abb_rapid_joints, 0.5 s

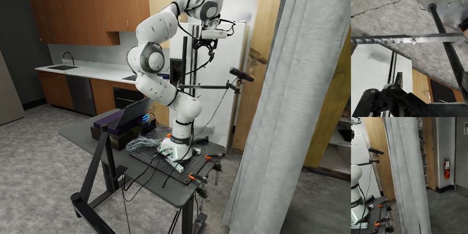R joints 69 -55 3 -125 24 81 -57, 275 33 600, 27 29 -92, -71 70 2, 84. Camera -782 -490 727, 74 51 -43, 57 -82 0
MoveAbsJ [69.4,-55.5,3.0,-125.0,23.8,80.5,-57.3], vmax, fine, tool0;
g_MoveTo 83.6;

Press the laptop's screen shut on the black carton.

MoveAbsJ [76.6,-66.8,16.0,-125.3,25.0,65.7,-51.7], vmax, fine, tool0;
g_MoveTo 14.4;
